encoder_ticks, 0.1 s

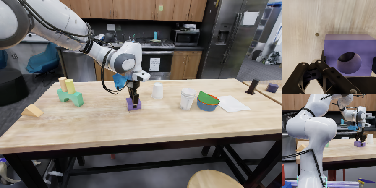R joints -22 34 -12 -91 9 127 31, 594 -367 20, 0 0 -100, 93 37 0, 73. Camera -56 -470 470, 86 8 -51, 11 -99 3
1797,2440,1916,1012,2149,3489,2399,73

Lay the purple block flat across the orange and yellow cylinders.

1815,2356,1919,996,2124,3421,2360,33
